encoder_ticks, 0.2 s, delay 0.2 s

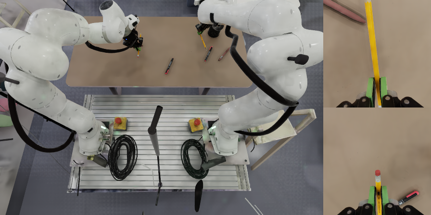R joints 5 -1 7 -126 12 138 -25, 563 -259 147, 17 18 -97, 53 -85 -6, 6. L joints -25 0 -2 -134 -22 145 -4, 483 129 87, 9 -30 -95, -10 -95 29, 6. Camera -254 -18 960, 36 0 -93, 0 -100 0
2107,2036,2132,612,2183,3614,1761,6,1765,2046,2030,522,1798,3701,2005,6

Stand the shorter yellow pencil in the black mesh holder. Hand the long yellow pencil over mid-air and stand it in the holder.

2091,2013,2096,614,2335,3676,1560,0,1738,2047,2004,530,1665,3750,2065,0
